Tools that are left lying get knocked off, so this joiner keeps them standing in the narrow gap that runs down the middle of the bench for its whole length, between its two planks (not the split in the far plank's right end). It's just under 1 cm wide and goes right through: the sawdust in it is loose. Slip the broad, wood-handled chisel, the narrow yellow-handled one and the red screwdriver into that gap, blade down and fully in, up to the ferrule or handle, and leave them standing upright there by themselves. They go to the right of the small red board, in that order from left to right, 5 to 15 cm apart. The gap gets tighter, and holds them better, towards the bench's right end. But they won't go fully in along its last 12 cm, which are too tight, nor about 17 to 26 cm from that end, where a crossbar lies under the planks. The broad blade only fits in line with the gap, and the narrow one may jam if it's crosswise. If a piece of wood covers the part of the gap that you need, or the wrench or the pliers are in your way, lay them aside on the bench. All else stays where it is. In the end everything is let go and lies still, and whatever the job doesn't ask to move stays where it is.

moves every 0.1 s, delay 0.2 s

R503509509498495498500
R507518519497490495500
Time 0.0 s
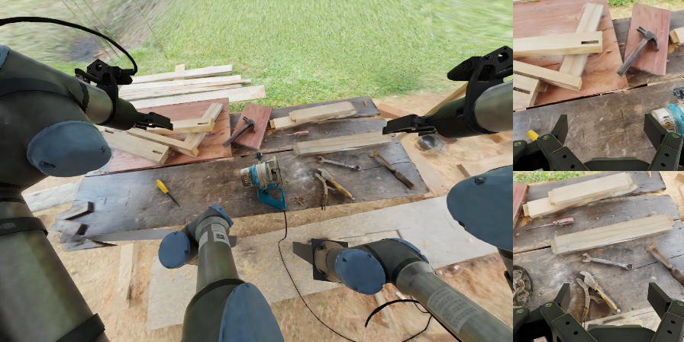C566 R601592314504589546599501490088 L419594331505589545600498492087

R513534534494481491500
R515543543492475489500
R518552549489468487500
R518553550488464487500
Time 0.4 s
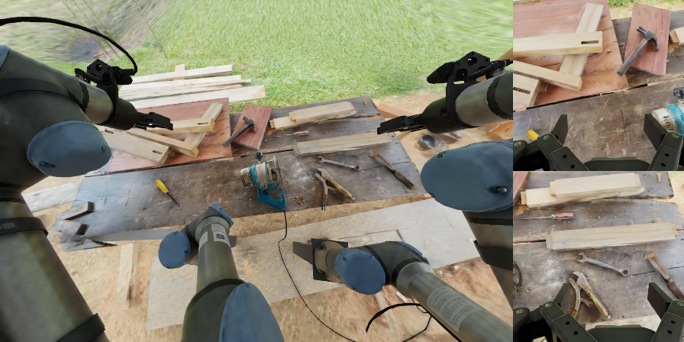C566 R604599322504590542600493506088 L419594331505589545600498492087

R518553549488460487500
R518554549488458488500
R517556547488457489500
R517557547487457491500
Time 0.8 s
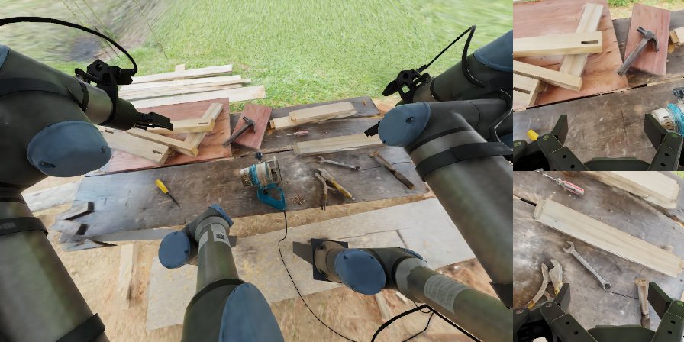C566 R610619340502596529583482553088 L419594331505589545600498492087

R516559544488458493500
R516560543488459494500
R514563539490462496500
R514565537490464497500
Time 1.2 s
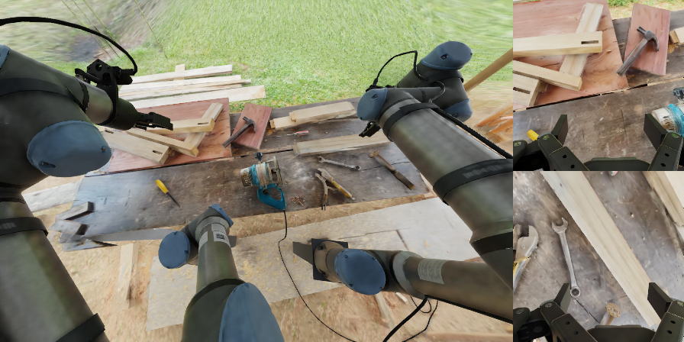C566 R617640357501599514540487590088 L419594331505589545600498492087

R511562527492471499500
R508557521494477500500
R505542511497487500500
R503532506498494500500
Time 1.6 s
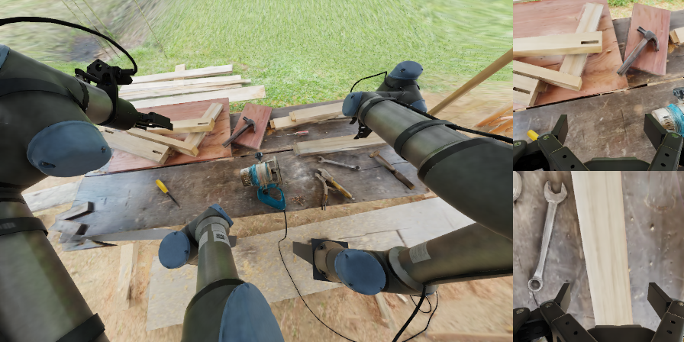C566 R621661369500600504501496600088 L419594331505589545600498492087

R501515501
R501507500
hold
hold
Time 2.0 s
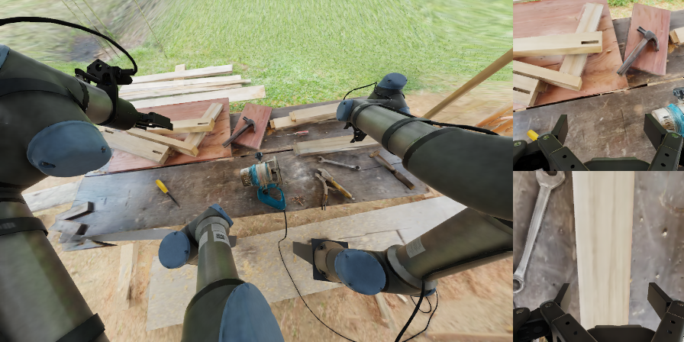C566 R622673372500600500490500599088 L419594331505589545600498492087

R500511499
R500522499500499500500
R499532498
R499533499
R499525499
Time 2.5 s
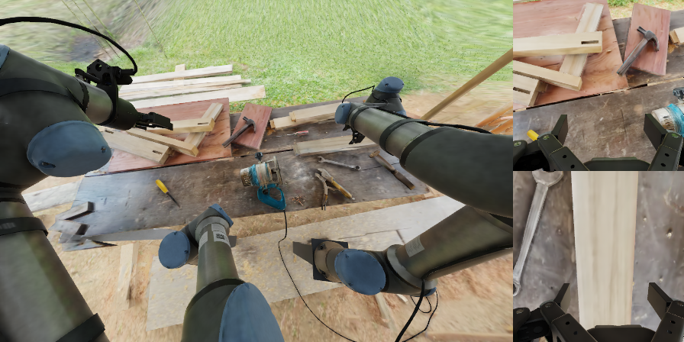C566 R622678372500600500489500599088 L419594331505589545600498492087

R499517499
R500511499
R500510500
R500506500
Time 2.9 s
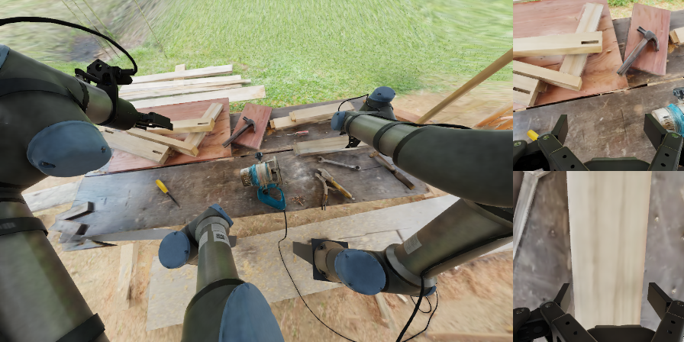C566 R622686371500600500489500599088 L419594331505589545600498492087

R500503500
hold
hold
hold
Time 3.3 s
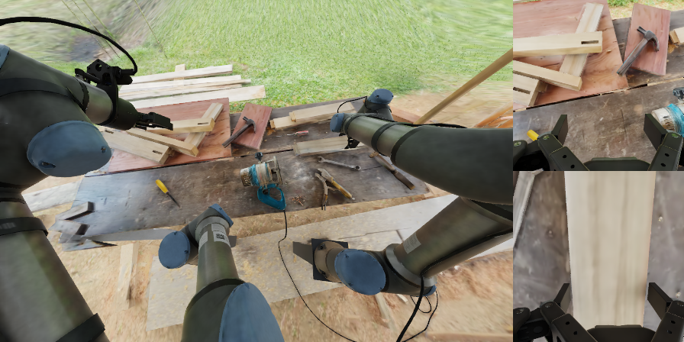C566 R622688371500600500489500599088 L419594331505589545600498492087

hold
R500505500
R500509500
R500512499
R500512499
R500508499500500500460
R500503500500500500460
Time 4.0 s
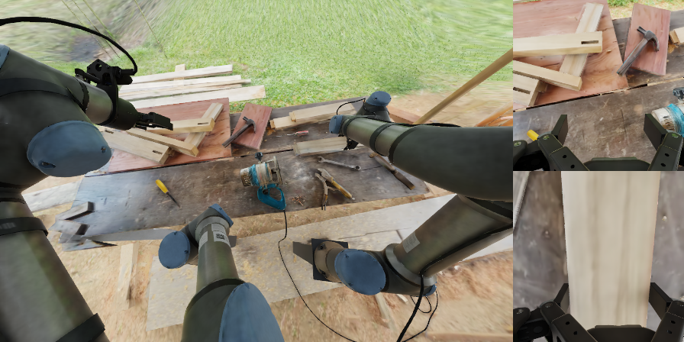C566 R622691371500600500489500599088 L419594331505589545600498492087

R500500500500500500460
R500500500499500500460
R500500500500500500460
R500500500500500500460
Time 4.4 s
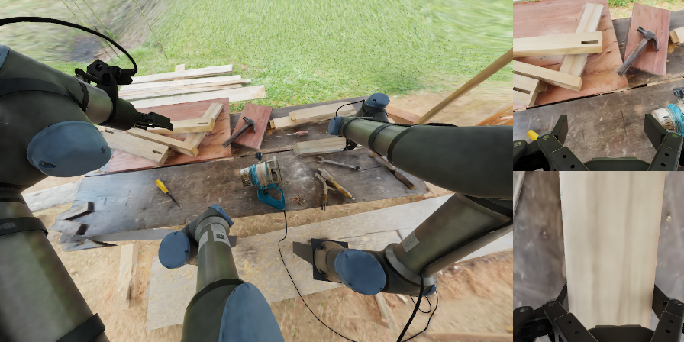C566 R622693371500600500489500599084 L419594331505589545600498492087

R500495500
R500491500
R500486500
R500483502
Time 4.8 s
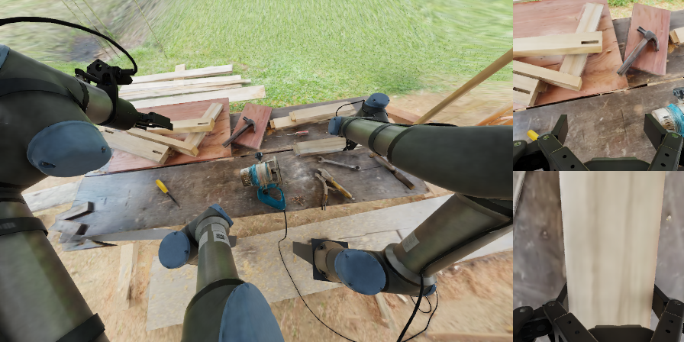C566 R622693371500600500489500599084 L419594331505589545600498492087

R500483501
R500484502
R500489502
R500494502
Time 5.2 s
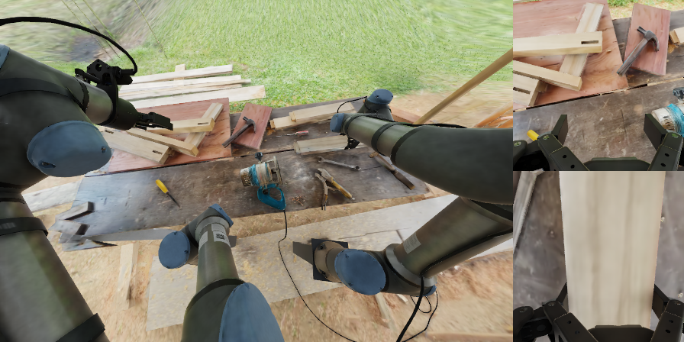C566 R622689371500600500489500599084 L419594331505589545600498492087

R500497501
R500497501
R500497501
R500497501
R500498501
hold
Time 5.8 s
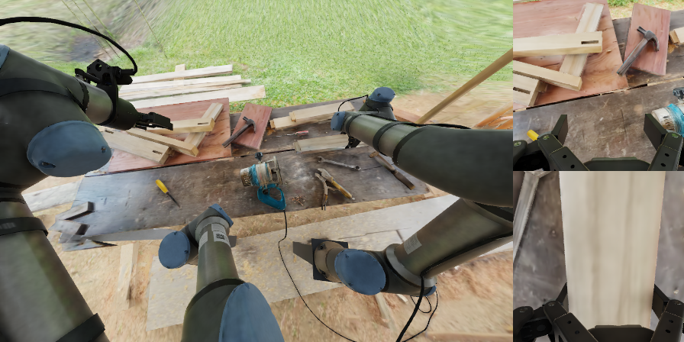C566 R622686371500600500489500599084 L419594331505589545600498492087

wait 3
R510499502
R519498505
R532498509
R537499511
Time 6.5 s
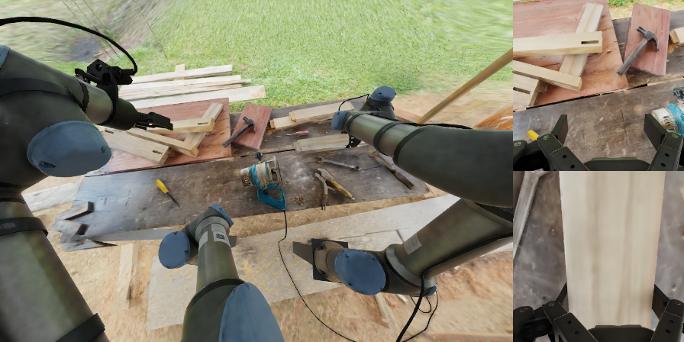C566 R624685372500600501489499599084 L419594331505589545600498492087

R540499514
R539500516
R537501519
R536501522
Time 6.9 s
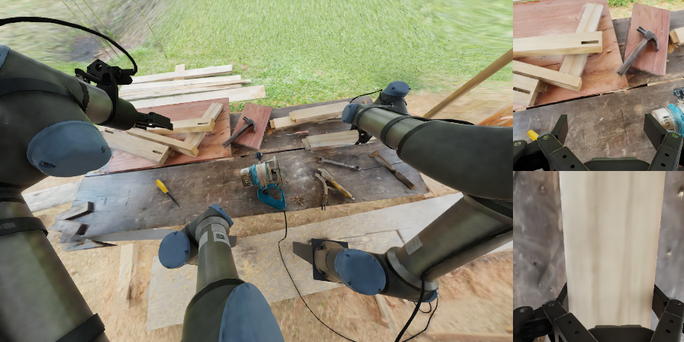C566 R637684376500600501489499599084 L419594331505589545600498492087

R532502526
R529503529
R523507533
R519510535
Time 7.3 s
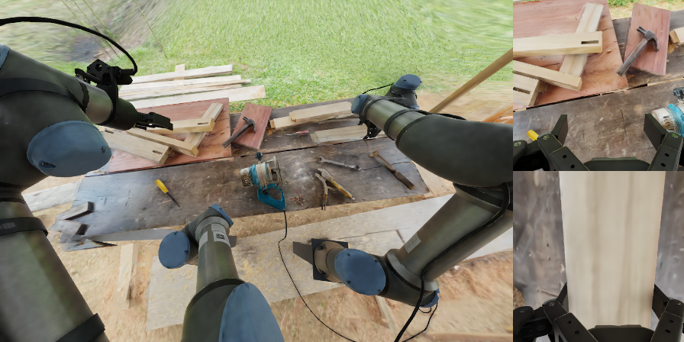C566 R650684385500600501489499599084 L419594331505589545600498492087

R511516532
R506520527
R502519516
R500515509
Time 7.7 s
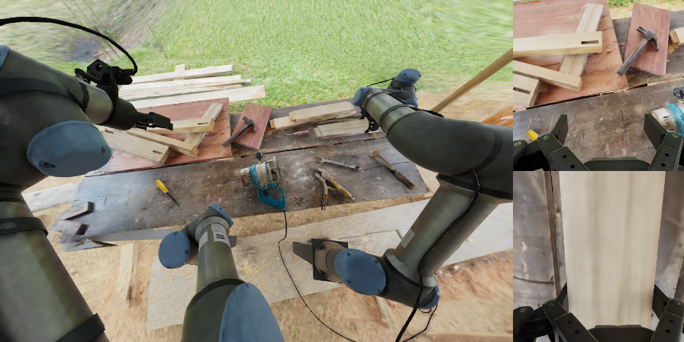C566 R656686396500600501489499599084 L419594331505589545600498492087

R499510502
R499508501
R499506500
R499505500
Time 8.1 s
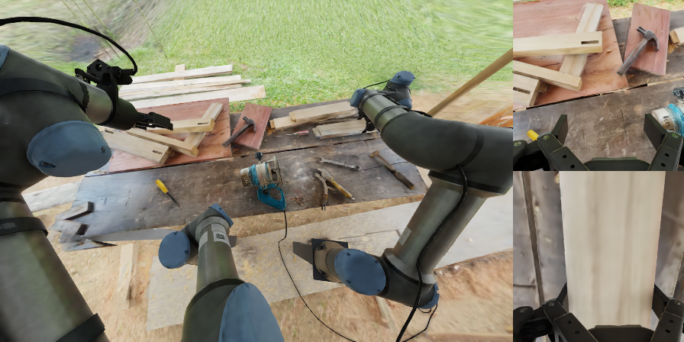C566 R657691400500600500489500599084 L419594331505589545600498492087

R499504500
R499503500
R499502500
R499502500
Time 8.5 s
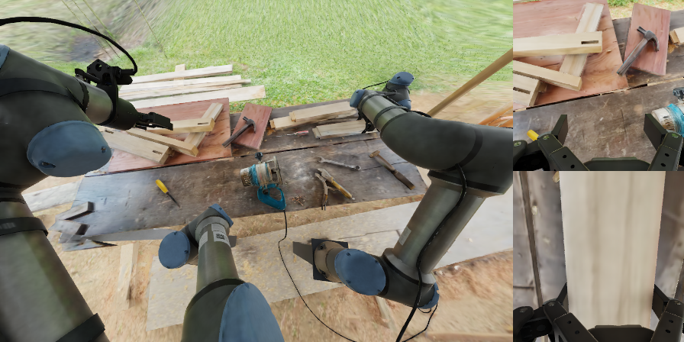C566 R657692400500600500489500599084 L419594331505589545600498492087

hold
hold
hold
R499501500500500500514
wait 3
R501501498
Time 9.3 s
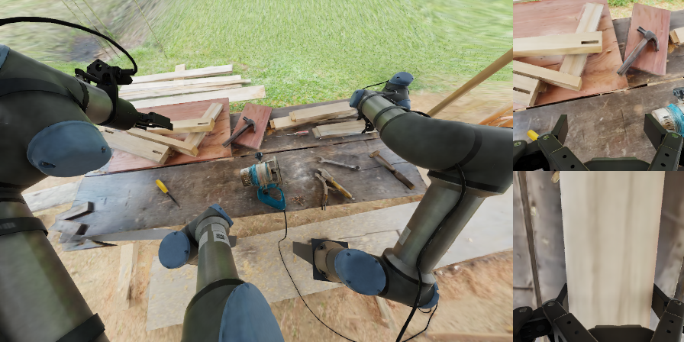C566 R656692401500600501489499599086 L419594331505589545600498492087

R501501498
hold
hold
hold
